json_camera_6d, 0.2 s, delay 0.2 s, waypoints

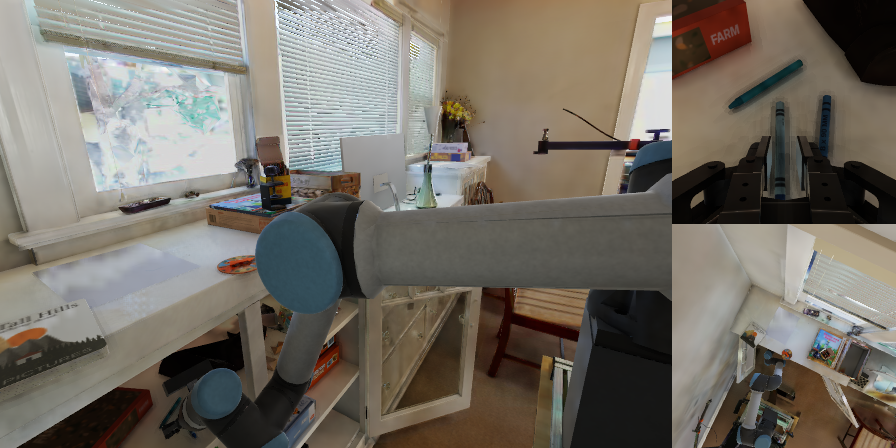R -334 445 742, -47 57 67, 69 -23 68, 19. Camera 270, -4 -96 -28
{"arm": {"position": [-0.334, 0.445, 0.742], "rotation": [-0.543, -0.791, 0.283, 0.693, -0.231, 0.683], "gripper": 0.019}}

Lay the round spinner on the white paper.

{"arm": {"position": [-0.329, 0.418, 0.723], "rotation": [-0.535, -0.798, 0.277, 0.693, -0.227, 0.684], "gripper": 0.034}}
